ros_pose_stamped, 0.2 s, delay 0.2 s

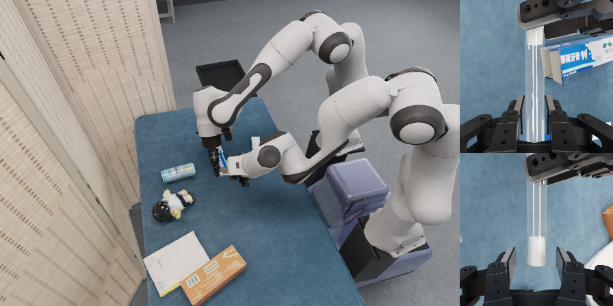R 592 -82 143, -4 50 -86, 9 86 50, 40. L 508 -56 144, 16 -50 -85, -9 -86 49, 19. Camera 684 656 1116, -13 -64 -76, -98 20 0
right_pose: {position: {x: 0.5920, y: -0.0816, z: 0.1428}, orientation: {x: -0.036, y: -0.964, z: -0.260, w: 0.032}}
right_gripper: {position: 0.0400}
left_pose: {position: {x: 0.5076, y: -0.0555, z: 0.1436}, orientation: {x: 0.962, y: -0.022, z: 0.087, w: 0.259}}
left_gripper: {position: 0.0186}

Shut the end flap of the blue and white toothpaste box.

right_pose: {position: {x: 0.6142, y: -0.1381, z: 0.1407}, orientation: {x: -0.013, y: -0.970, z: -0.243, w: 0.025}}
right_gripper: {position: 0.0396}
left_pose: {position: {x: 0.5095, y: -0.0516, z: 0.1298}, orientation: {x: 0.961, y: -0.116, z: 0.097, w: 0.231}}
left_gripper: {position: 0.0004}
